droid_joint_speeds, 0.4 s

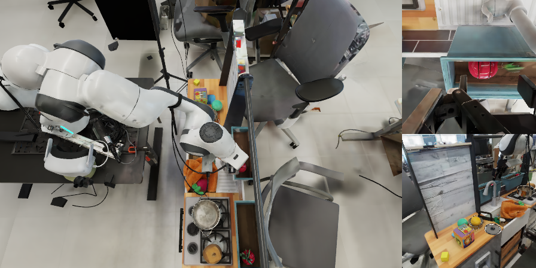R joints -24 53 12 -87 -8 160 -14, 776 -171 210, 37 1 -93, -5 100 -1, 66. Camera 632 -429 1096, -2 40 -92, 100 5 0

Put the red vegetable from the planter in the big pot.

[0.16, 0.31, -0.14, 0.47, 0.00, -0.26, 0.05, 0.26]
